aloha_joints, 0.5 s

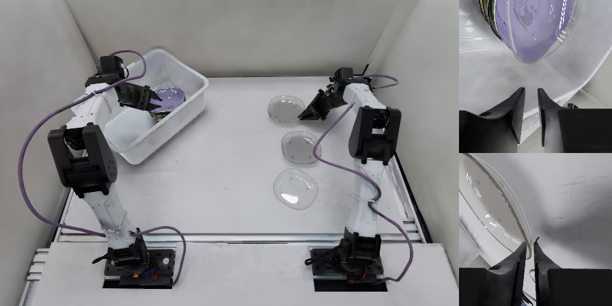R joints -6 145 121 -46 -33 35, 532 -247 30, 33 51 -79, -47 -64 -61, 4. L joints 7 114 98 -41 16 -67, 498 288 162, 55 -21 -81, 76 -27 59, 17. Camera -124 22 856, 51 2 -86, 0 -100 -2
[0.122, 1.997, 1.712, -0.715, 0.278, -1.177, 0.20, -0.097, 2.537, 2.104, -0.806, -0.576, 0.618, 0.05]

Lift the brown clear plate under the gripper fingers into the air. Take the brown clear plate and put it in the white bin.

[0.022, 1.803, 1.647, -0.870, 0.428, -0.990, 0.21, 0.075, 2.225, 1.828, -0.690, -0.468, 0.889, 0.00]
